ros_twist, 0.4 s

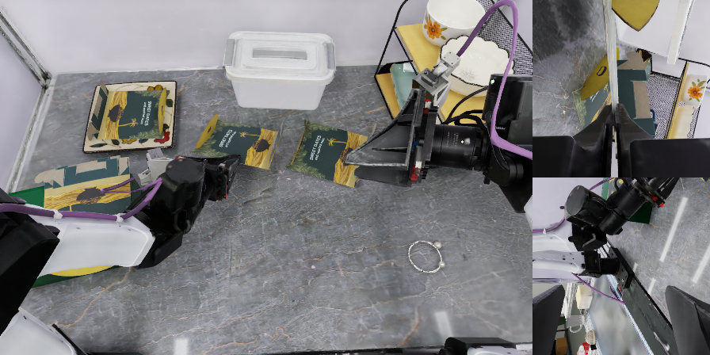R 271 -141 268, 31 92 -25, 26 -34 -90, 84. L 378 64 101, 89 -23 -39, 37 -11 92, 2. Camera -2 -8 707, 49 1 -87, 0 -100 -1

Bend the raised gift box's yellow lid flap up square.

right_twist: {linear: {x: 0.001, y: 0.002, z: 0.000}, angular: {x: -0.01, y: -0.01, z: -0.01}}
right_gripper: {position: 0.085}
left_twist: {linear: {x: 0.011, y: -0.006, z: -0.060}, angular: {x: 0.00, y: 0.02, z: -0.01}}
left_gripper: {position: 0.000}
